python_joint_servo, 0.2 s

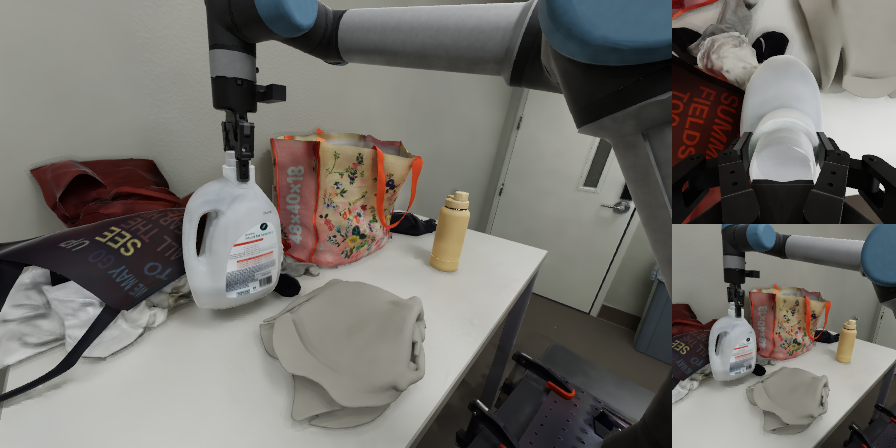R joints -164 -59 51 -82 -90 110, 639 328 323, 0 0 -100, -100 6 0, 54. Camera 116 493 400, 74 -59 -31, -60 -80 7
arm.servo_j([-2.855, -1.031, 0.890, -1.430, -1.574, 1.921])
arm.gripper.move(0.054)

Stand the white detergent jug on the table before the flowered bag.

arm.servo_j([-2.868, -1.077, 0.918, -1.414, -1.574, 1.907])
arm.gripper.move(0.015)
